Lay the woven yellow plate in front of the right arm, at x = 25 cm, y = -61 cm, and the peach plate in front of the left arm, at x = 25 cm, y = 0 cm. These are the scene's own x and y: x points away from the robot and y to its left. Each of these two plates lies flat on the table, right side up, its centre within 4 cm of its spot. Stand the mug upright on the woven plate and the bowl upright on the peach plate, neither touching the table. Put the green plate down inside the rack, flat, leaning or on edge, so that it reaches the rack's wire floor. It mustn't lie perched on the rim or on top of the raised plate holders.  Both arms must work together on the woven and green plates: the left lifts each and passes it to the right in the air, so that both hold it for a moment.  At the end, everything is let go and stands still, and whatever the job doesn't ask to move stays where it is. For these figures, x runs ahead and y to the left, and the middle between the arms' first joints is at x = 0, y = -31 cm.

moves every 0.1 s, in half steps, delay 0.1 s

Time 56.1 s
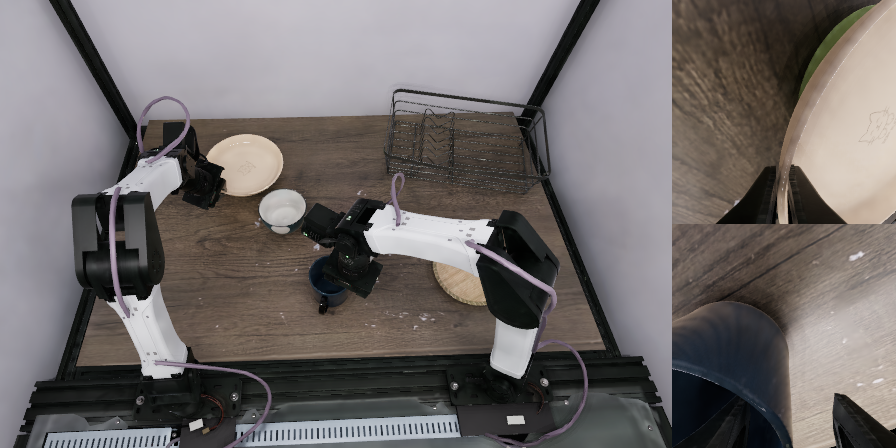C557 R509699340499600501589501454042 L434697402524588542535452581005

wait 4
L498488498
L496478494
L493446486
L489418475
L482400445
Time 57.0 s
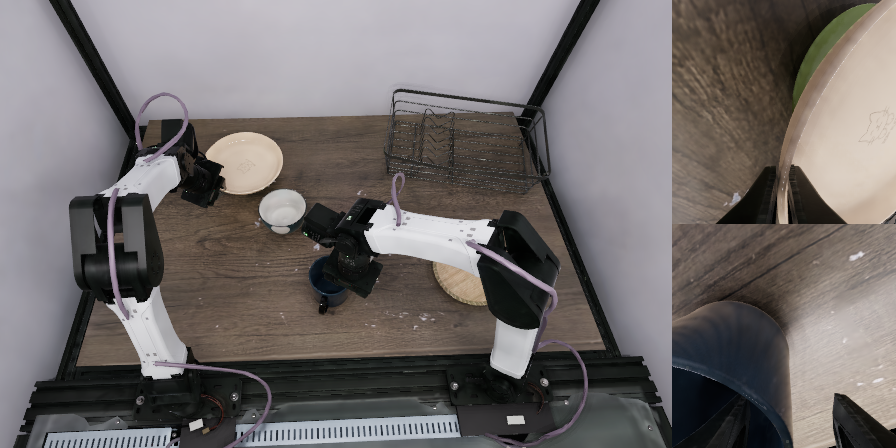C557 R509699340499600501589502454042 L434693402523588542536452580005

L474396415498502498496
L473432393494502498496
L477472385490504498496
L483512383486506497496
L492540406480506495496
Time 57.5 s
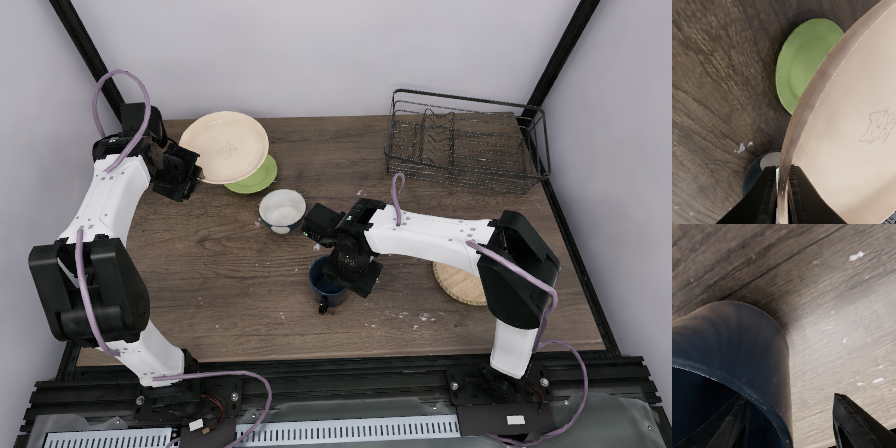C557 R509699340499600501589502454042 L429671389522584549537446576005

L490542411482504495496
L488534413486504495496
L487532401488504495496
L490526417490504496496
L494524420492506494496
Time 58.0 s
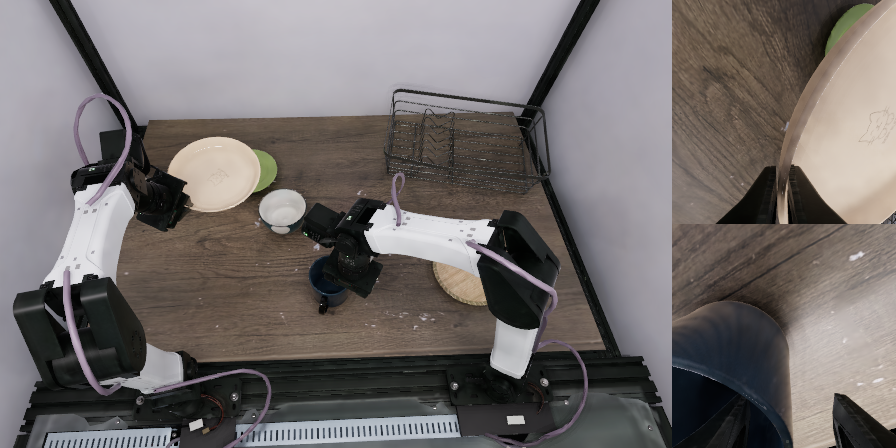C557 R509699340499600501589502454042 L425673373521586545538450578005

L494530416490506494496
L491538401486506491496
L496536416486504493496
L498532418488506491496
L502536414488508491496
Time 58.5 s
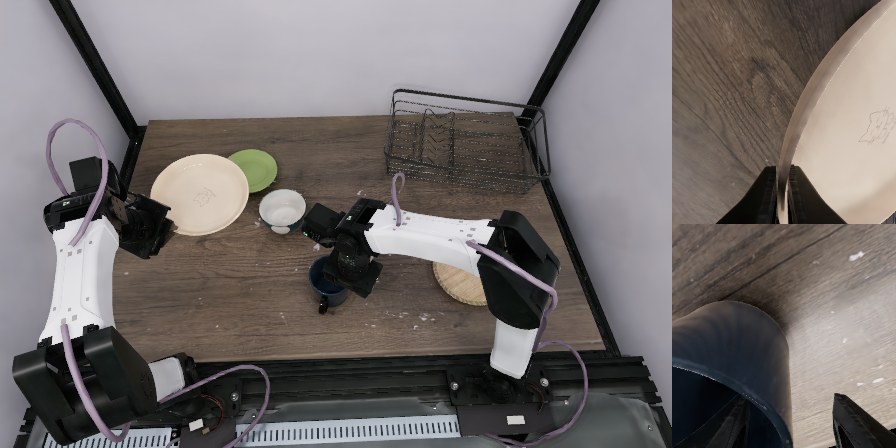C557 R509699340499600501589502454042 L421672359520586547540449577005

L497540400486508489496
L502538416484506489496
L506544418487510487496
L508554418487510485496
L504566406487510485496
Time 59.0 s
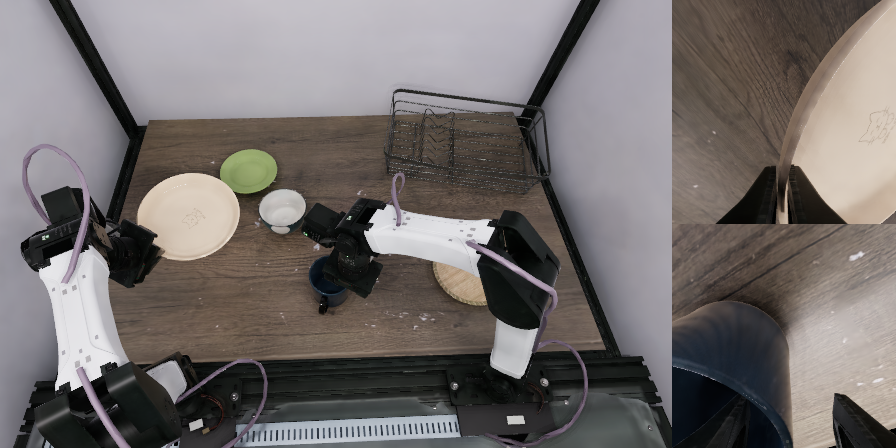C557 R509699340499600501589502454042 L417673345518586547541450576005

L510554422487508485496
L519566439489512485496
L522582453491514484496
L520604451491512480496
L516584465493508482496
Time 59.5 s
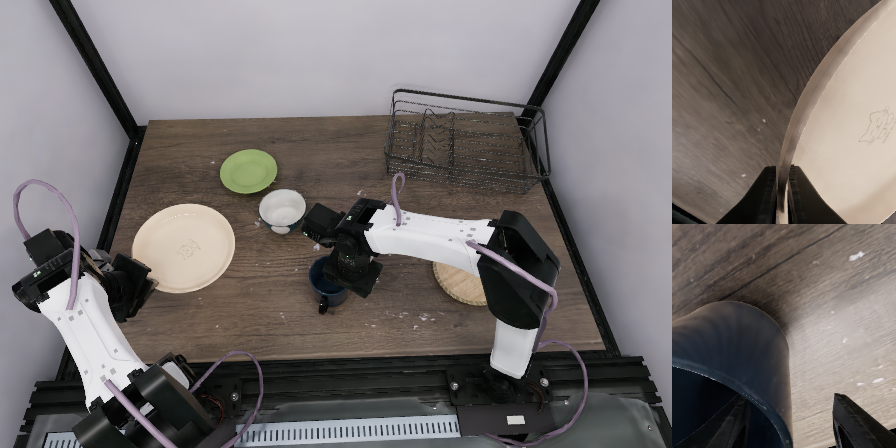C557 R509699340499600501589502454042 L415682332518588543543454578005

L513578483499508486496
L514574499503508488496
L516580499503504486496
L516576499501502486496
L514564503501500486496
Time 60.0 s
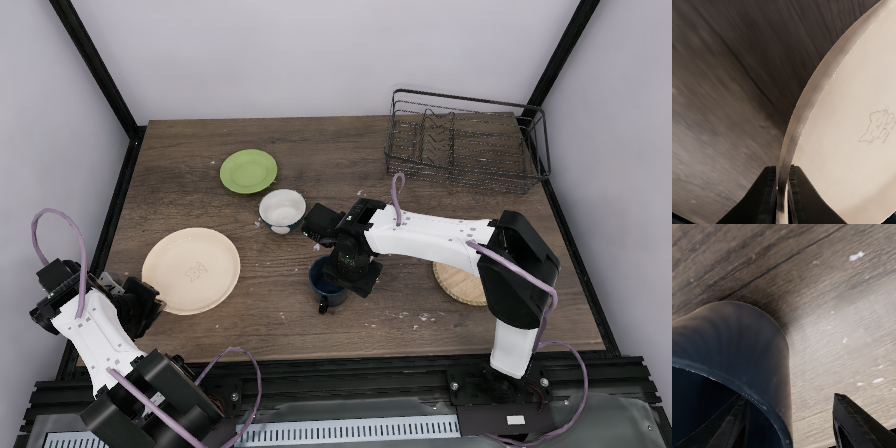C557 R509699340499600501589502454042 L415695328520589541545455577005

L514556503501500484496
L516550501499500484496
L520546499499500482496
L522542497499500482496
L524540495497500482496
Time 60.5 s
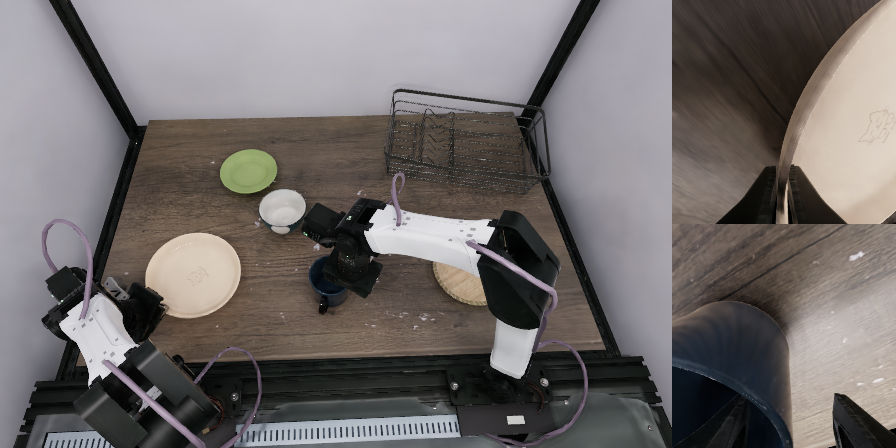C557 R509699340499600501589502454042 L414701329518589542546454576005

L524538493497500482496
L526540493497498480496
L526538491497500480496
L528534491495500480496
L528528491495500480496
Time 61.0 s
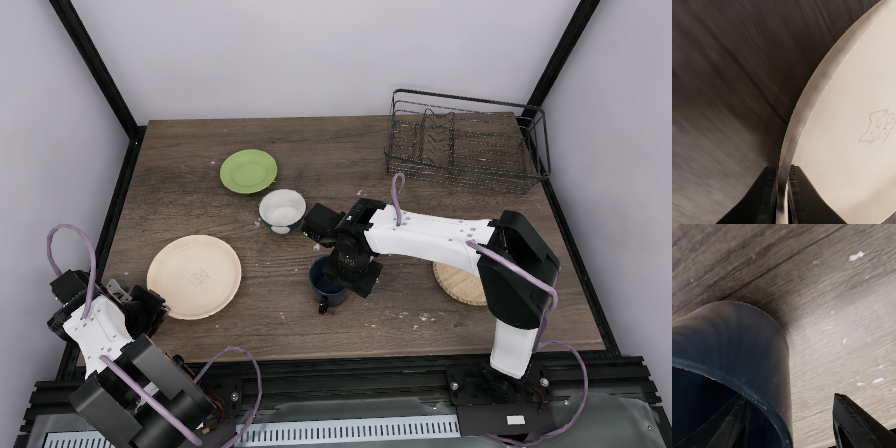C557 R509699340499600501589502454042 L413704329518589542546454576005

L528524491497498480496
L531524489495498480496
L531524489495498480496
L531524489495498478496
L531524489495498480496
L533524489495498478496
L533524489495498478496
L533524487495498478496
L533524487495498478496
L533524487495498478496
L533524489495498478496
L533524489495498478496
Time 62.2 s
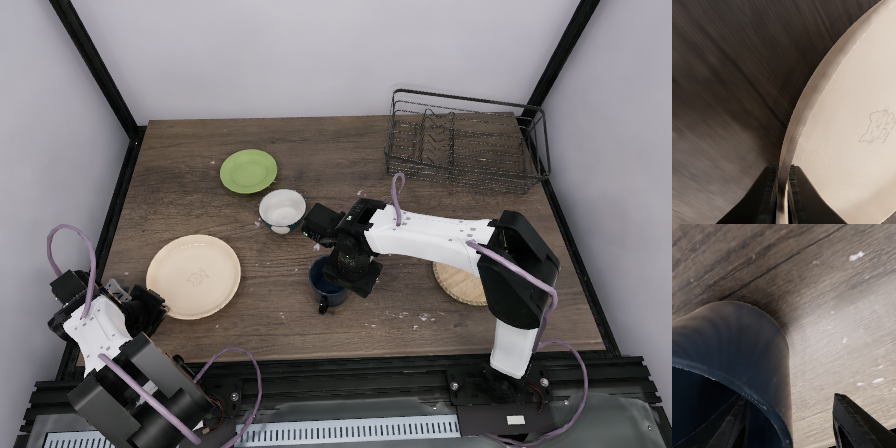C557 R509699340499600501589502454042 L413705330518589543547454576005

L529522489495498480496
L522514493497498484496
L520514493497498486496
L520514493497498486496
L520514493497498486496
L520514493497498486496
L520514493497498486496
L520514493497498486496
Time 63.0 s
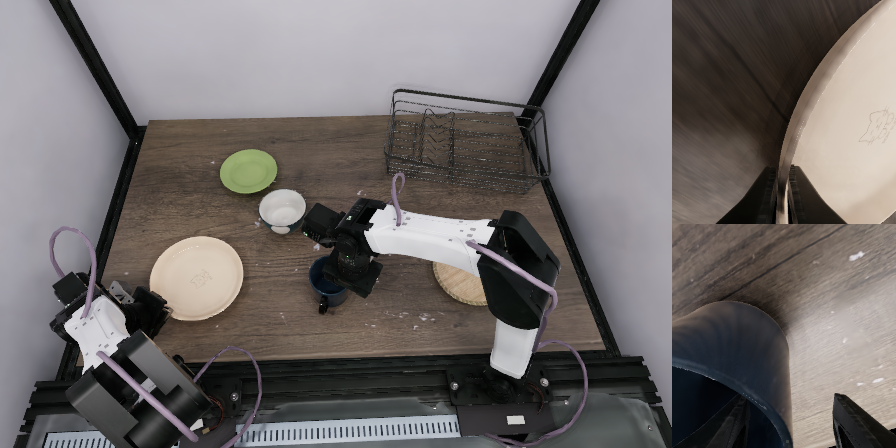C557 R509699340499600501589502454042 L414706329520588542545453576005

L518512493497498486496
L512508495496498490496
L506502498498498494496
L504500498
L504500498
